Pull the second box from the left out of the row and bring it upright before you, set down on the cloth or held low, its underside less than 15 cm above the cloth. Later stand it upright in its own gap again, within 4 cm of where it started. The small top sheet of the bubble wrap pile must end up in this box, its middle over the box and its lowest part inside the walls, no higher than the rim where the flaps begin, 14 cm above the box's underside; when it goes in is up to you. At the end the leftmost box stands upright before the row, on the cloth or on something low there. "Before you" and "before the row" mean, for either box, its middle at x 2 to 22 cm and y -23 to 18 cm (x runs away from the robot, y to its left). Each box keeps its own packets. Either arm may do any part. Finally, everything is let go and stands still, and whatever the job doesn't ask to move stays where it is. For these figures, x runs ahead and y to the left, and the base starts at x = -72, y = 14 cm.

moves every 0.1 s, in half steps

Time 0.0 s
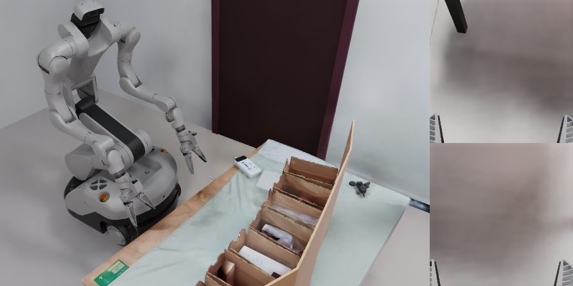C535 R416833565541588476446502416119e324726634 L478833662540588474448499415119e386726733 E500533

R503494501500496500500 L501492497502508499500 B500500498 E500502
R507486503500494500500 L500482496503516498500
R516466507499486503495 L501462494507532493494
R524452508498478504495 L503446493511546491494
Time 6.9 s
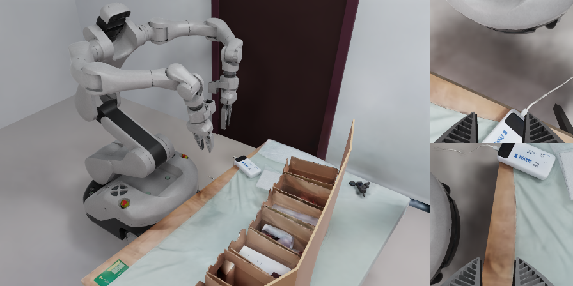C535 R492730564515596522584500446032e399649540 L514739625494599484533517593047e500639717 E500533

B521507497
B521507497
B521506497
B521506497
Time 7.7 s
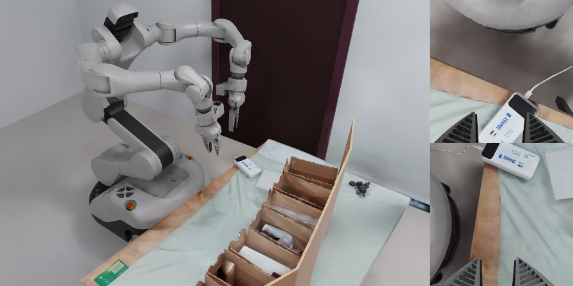C535 R501730559515596522584500445032e407649536 L523739620494599484534517592047e510639713 E500533

B520506497
B520506498
B521506497
B521506497
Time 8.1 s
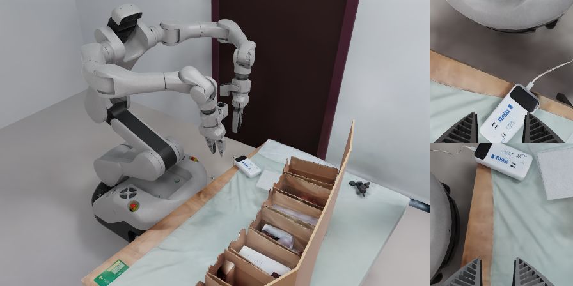C535 R505730557515596522584500445032e411649534 L527739618493599484534517592047e515639710 E500533

B521506497
B521507497
B521507497
B521507497
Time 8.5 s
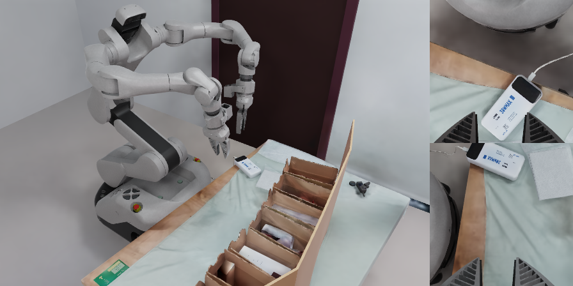C535 R508730555515596522583500445032e414649533 L531739615493599484535517592047e519639708 E500533

B521506497
B521506498
B520506498
B520506497
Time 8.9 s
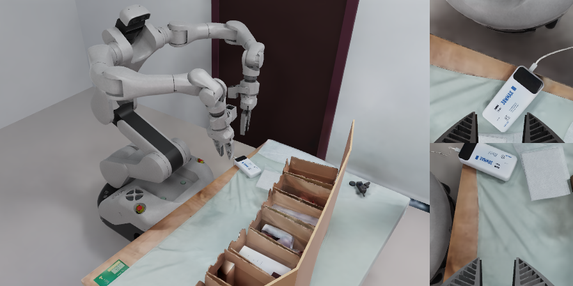C535 R513730552515596522583500444032e419649531 L536739613493599484535517592047e525639705 E500533

B520506497
B521506497
B521506497
B521506497
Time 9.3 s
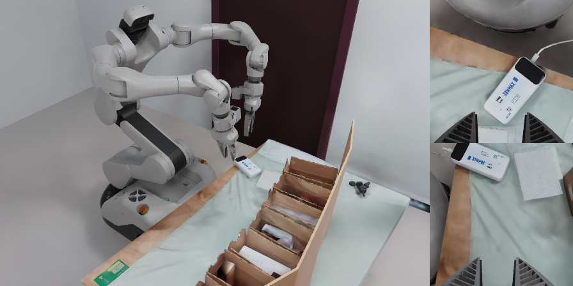C535 R517730549515596522583500444032e423649529 L540739610493599484536517592047e530639703 E500533

B521506497
B521506497
B521506497
B520507497
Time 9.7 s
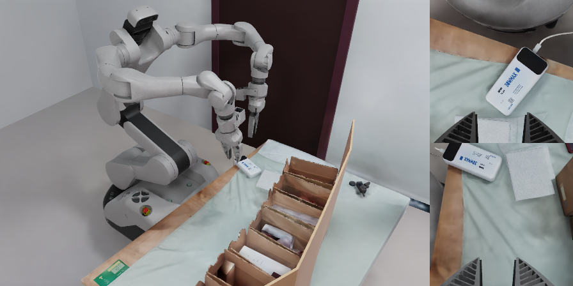C535 R521730547515596522582500443032e426649527 L545739607493599484537517591047e535639700 E500533

B520507497
B520507497
B521506497
B521506497
